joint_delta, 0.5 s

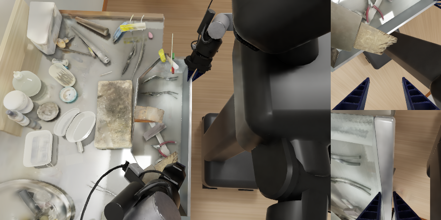R joints 34 -18 -8 -115 -56 62 -28, 145 -243 -192, 33 34 -88, -94 1 -35, 19. L joints -25 84 -11 -128 112 87 68, 209 210 100, -19 -41 -89, -38 -81 45, 51. Camera 238 252 780, 2 -33 -94, -100 -5 0

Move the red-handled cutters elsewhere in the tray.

R611478523486444426430499 L454387327382318474281492
